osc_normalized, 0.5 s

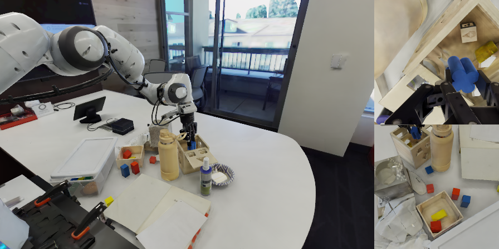R 712 -152 150, -10 -20 -97, 99 0 -10, 38. Camera 16 -546 658, 77 46 -45, 50 -86 -2

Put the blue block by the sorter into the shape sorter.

[0.001, -0.003, 0.002, 0.007, 0.004, -0.009, 1.00]
